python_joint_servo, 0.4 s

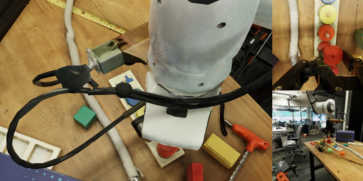R joints 2 21 11 -110 -3 129 -57, 600 138 90, -2 0 -100, -95 31 2, 36. Camera 777 203 560, -36 -29 -88, -66 75 2
arm.servo_j([0.032, 0.363, 0.200, -1.918, -0.058, 2.251, -0.992])
arm.gripper.move(0.036)

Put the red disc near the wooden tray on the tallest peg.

arm.servo_j([0.051, 0.387, 0.198, -1.907, -0.073, 2.289, -0.961])
arm.gripper.move(0.018)
